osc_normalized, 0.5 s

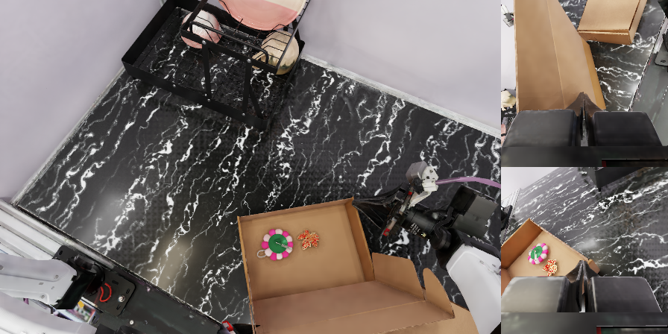R 403 -145 79, 14 97 -20, 92 -20 -34, 0. L 101 -76 205, 58 -68 -45, -79 -34 -50, 0. Camera 146 -20 750, 31 17 -94, 45 -89 -1

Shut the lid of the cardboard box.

[0.000, 0.000, 0.000, 0.000, 0.000, 0.000, 1.00, 0.265, 0.206, 0.034, -0.308, 0.392, 0.229, 1.00]
